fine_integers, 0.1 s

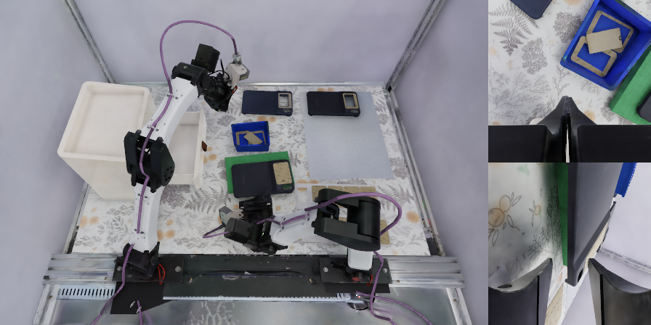R 216 -46 40, 89 5 -45, 45 7 89, 40. L 486 83 175, 37 -49 -79, -81 -58 -2, 0. Camera -182 7 951, 51 2 -86, 1 -100 -1
21644,-4596,4019,14666,16233,9591,3975,48616,8317,17500,24288,-12656,8425,0

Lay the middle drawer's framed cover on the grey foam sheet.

22922,-3826,3847,14914,16355,9775,3862,48611,8320,17471,24291,-12654,8415,0
